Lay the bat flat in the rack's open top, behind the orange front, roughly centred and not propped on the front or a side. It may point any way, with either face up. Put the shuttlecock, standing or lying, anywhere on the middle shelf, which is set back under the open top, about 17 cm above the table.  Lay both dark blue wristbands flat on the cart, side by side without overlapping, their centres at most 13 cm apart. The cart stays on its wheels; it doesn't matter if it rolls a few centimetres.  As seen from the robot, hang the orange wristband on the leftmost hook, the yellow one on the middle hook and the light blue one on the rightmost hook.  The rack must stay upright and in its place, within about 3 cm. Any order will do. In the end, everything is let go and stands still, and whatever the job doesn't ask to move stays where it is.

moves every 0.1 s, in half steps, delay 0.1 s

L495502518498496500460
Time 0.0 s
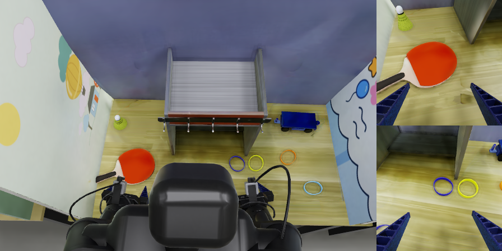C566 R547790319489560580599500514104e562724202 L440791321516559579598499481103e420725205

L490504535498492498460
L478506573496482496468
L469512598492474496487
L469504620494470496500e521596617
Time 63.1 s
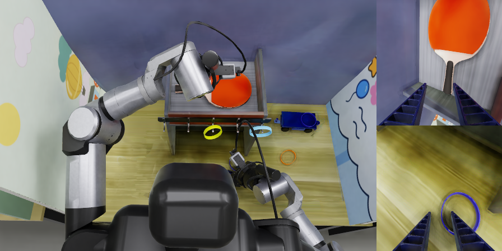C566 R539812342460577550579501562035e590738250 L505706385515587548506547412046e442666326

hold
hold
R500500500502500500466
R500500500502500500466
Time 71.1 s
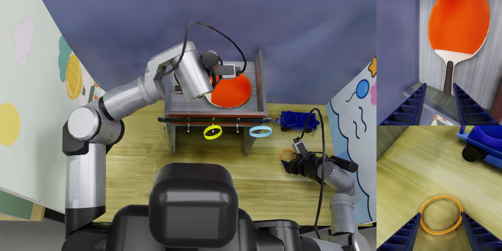C566 R600812353470576557588500547067e600728256 L505706385515587548506547412046e442666326

R455452485517490487490
R420448474531480478490
R388448460535474476490
R384442463537476474490
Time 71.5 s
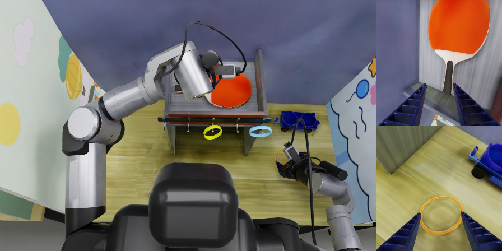C566 R589803350473571565582482554067e600726244 L505706385515587548506547412046e442666326

R378438463539474478490
R380436467539474480490e462496424
R384436470537472482490e473490441
R380432475535470486490
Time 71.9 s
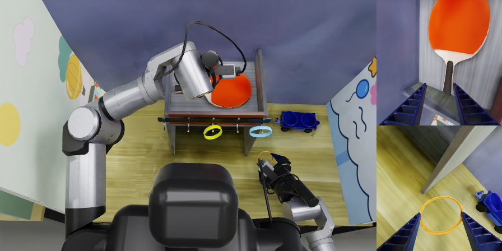C566 R570792344473558577568455558067e594726228 L505706385515587548506547412046e442666326

R387430480537470490490
R387428482538468492490
R389430486538466492490
R387428490540464494490
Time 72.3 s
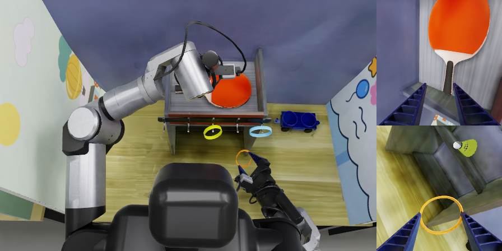C566 R544775340457536583548431555067e592724222 L505706385515587548506547412046e442666326

R388426494540462496490
R388424496540460496490
R390424498536468496490
R390430498532476498490e480544533
